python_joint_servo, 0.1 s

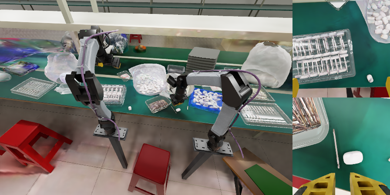R joints 44 97 68 -56 6 19, 240 -99 75, 14 -1 -99, 41 -91 7, 12. L joints 13 77 99 -82 6 12, 280 356 313, 50 0 -86, -1 -100 -1, 93. Camera -344 25 692, 70 11 -70, 15 -99 0
right.servo_j([0.771, 1.695, 1.194, -0.971, 0.102, 0.336])
right.gripper.move(0.012)
left.servo_j([0.230, 1.343, 1.725, -1.434, 0.112, 0.211])
left.gripper.move(0.093)

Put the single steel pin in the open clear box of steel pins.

right.servo_j([0.749, 1.685, 1.138, -0.868, 0.048, 0.225])
right.gripper.move(0.013)
